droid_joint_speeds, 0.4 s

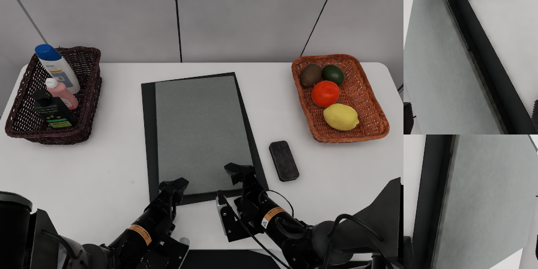R joints 67 104 -13 40 -53 -90, 210 -78 62, 70 42 -58, 52 26 82, 100. L joints -81 108 -15 -50 -53 92, 179 59 55, 69 -42 -59, -49 32 -81, 98. Camera -3 2 688, 49 0 -87, 0 -100 0

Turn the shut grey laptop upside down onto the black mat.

[0.00, 0.00, 0.00, 0.00, -0.01, 0.00, 0.00, -0.02, 0.02, -0.01, -0.03, -0.01, 0.01, 0.01]
